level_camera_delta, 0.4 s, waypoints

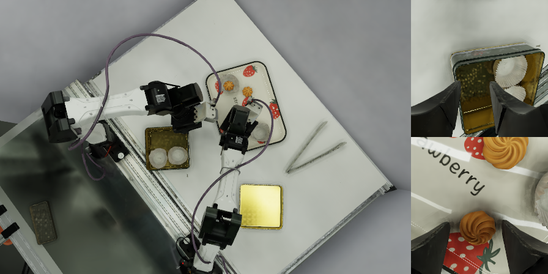R 124 935 117, 27 87 41, 84 0 -54, 61. L -74 837 109, 37 89 -27, 4 -30 -95, 31. Camera 957, 0 100 8, 100 0 0

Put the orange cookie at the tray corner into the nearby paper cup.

R500500500500500500501 L472528433485518504495
